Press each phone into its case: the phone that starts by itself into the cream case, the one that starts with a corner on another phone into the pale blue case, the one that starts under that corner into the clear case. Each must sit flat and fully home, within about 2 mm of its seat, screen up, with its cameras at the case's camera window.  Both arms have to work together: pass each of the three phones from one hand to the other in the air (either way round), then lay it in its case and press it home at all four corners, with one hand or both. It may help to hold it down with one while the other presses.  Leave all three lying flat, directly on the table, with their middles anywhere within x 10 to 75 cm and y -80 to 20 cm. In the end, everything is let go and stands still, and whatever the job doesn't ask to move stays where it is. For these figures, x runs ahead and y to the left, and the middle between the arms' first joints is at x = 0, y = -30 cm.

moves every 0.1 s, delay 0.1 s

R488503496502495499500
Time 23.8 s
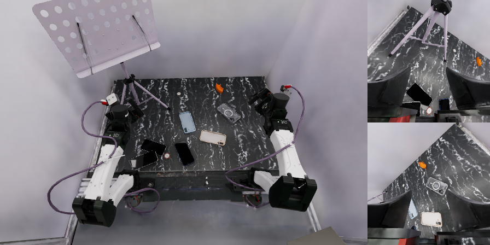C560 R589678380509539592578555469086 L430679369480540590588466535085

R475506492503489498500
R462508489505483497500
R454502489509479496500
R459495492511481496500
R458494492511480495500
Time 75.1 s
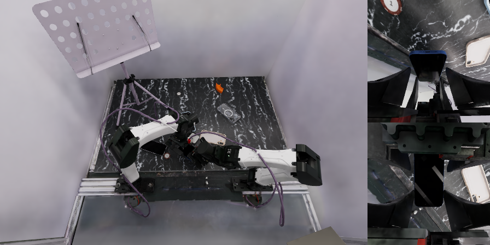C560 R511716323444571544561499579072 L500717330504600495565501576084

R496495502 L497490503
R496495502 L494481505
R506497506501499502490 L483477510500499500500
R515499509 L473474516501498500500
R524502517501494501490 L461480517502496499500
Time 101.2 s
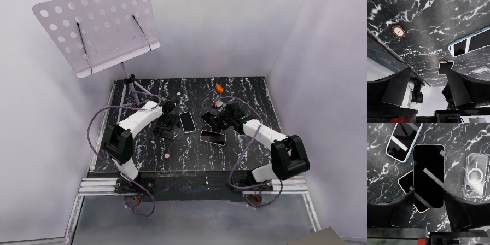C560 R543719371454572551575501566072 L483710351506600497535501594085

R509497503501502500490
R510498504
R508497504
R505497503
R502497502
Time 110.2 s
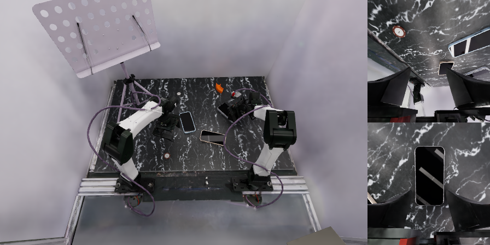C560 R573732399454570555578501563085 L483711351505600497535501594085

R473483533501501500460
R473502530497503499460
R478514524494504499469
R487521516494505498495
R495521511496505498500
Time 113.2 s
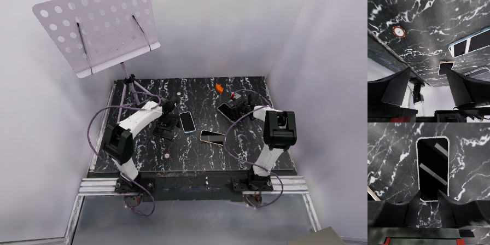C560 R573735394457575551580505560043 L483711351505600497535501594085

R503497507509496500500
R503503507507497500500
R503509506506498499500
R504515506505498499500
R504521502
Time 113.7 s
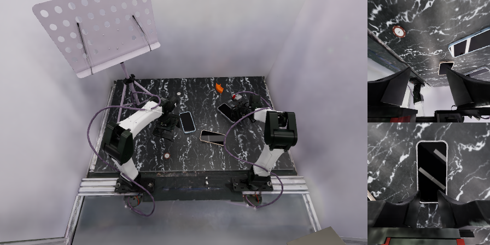C560 R574735395454570555578502562043 L483711351505600497535501594085

R505521498
R506521493497500498500
R507502489495501497500
R508484487493501496500
R508474487493502496500
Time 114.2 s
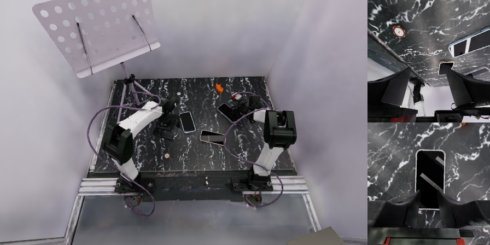C560 R572735398451564559576499565043 L483711351505600497535501594085

R508464489495501496500
R503457499499501497500
R499448512504500498500
R497450520507500498540
R495456521507499499540
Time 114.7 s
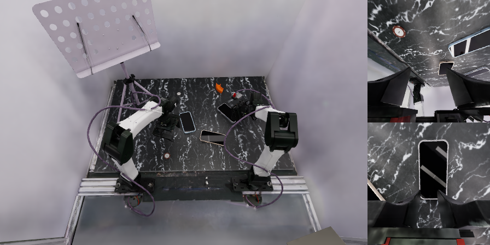C560 R574731394455572552578505562048 L483711351505600497535501594085

R494463517507499500531
R495466517507500500505
R496469517507500500500
R495470518506500500500
R496471519507500500500
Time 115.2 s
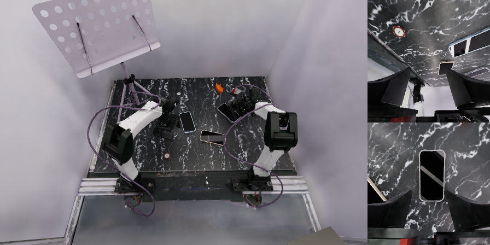C560 R572727397455573552578503563085 L483711351505600497535501594085

R497474516506501501500
R499478512505501501500
R500480511505501501500
R500480511505500500500
R500480512506500500500
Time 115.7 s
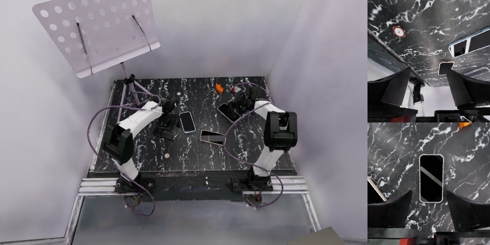C560 R571725398455572552578503563085 L483711351505600497535501594085

R499479512506500500500
R499480511506500500500
R499485507504500500500
R499489504
R500492502
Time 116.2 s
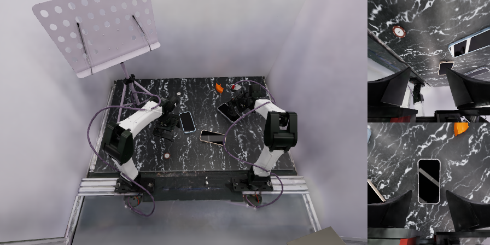C560 R571722401455571555578501563085 L483711351505600497535501594085

R500493500
R500495500
R500495499
R500496500
R500498500
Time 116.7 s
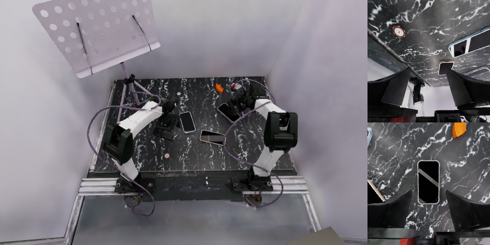C560 R571720402455570556578500563085 L483711351505600497535501594085

hold
hold
hold
hold
hold
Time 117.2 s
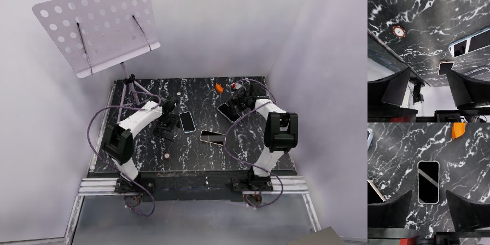C560 R571719402455570556578500563085 L483711351505600497535501594085

hold
hold
hold
hold
hold
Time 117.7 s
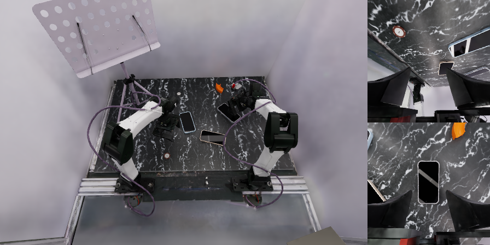C560 R571719402455570556578500563085 L483711351505600497535501594085

hold
hold
hold
hold
hold
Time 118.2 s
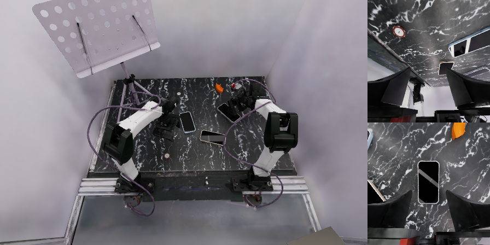C560 R571719402455570556578500563085 L483711351505600497535501594085

done
